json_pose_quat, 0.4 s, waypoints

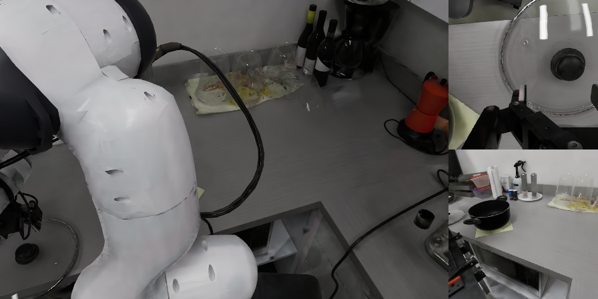R 211 426 151, 4 -1 -100, -29 96 -2, 71. Camera -176 -84 874, 69 2 -73, 3 -100 0
{"arm": {"position": [0.211, 0.426, 0.151], "rotation": [0.019, -0.147, 0.989, -0.007], "gripper": 0.071}}

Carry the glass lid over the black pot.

{"arm": {"position": [0.200, 0.462, 0.145], "rotation": [0.001, -0.092, 0.996, 0.000], "gripper": 0.072}}
